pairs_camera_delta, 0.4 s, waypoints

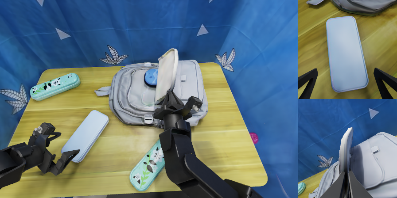R 71 -20 448, -2 -84 55, 88 24 41, 5. L -289 157 464, 36 -4 93, 82 49 -29, 100. Base. Camera 558, -1 -50 -87

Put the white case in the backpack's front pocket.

R: position x=+0 y=+0 z=+0 grip=-5 | L: position x=-29 y=+43 z=-24 rotation rx=+0.8 ry=-3.3 rz=-7.3 grip=-1
